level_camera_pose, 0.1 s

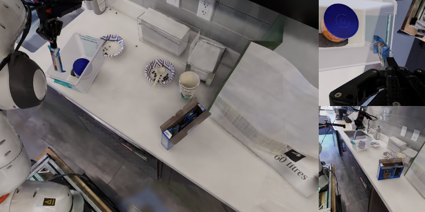R -419 702 632, -11 92 -39, -29 -40 -87, 1. Camera 949, 1 89 45, 100 -1 0
R395675408489592461471460413001

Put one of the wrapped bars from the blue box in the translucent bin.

R395686411487590459472457414000
